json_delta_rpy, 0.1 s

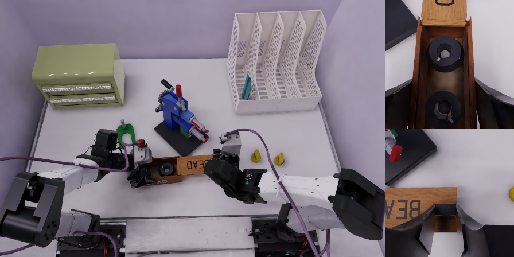R 221 -116 76, 85 5 -53, 5 -100 -1, 28. L 205 117 53, 8 -90 -43, -100 -9 0, 75. Camera -165 16 952, 51 -4 -86, -4 -100 2

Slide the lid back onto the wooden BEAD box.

{"right": {"position": {"x": -0.1, "y": 2.5, "z": 0.4}, "grip": 0.01}, "left": {"grip": 0.39}}
